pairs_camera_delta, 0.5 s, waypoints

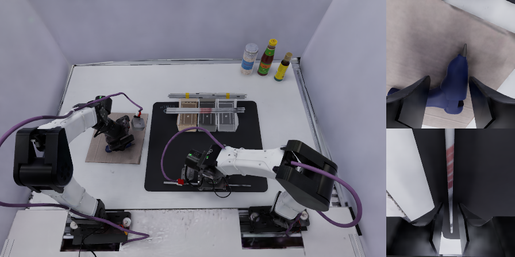R 105 206 841, 4 48 87, 5 -87 48, 19. L -289 55 924, 34 36 87, 33 82 -47, 53. Camera 857, -2 -48 -88

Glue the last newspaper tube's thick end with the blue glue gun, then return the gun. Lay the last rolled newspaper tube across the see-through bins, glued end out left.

R: grip=+1 | L: position x=+0 y=+8 z=+2 rotation rx=-0.6 ry=-0.2 rz=+0.3 grip=+1
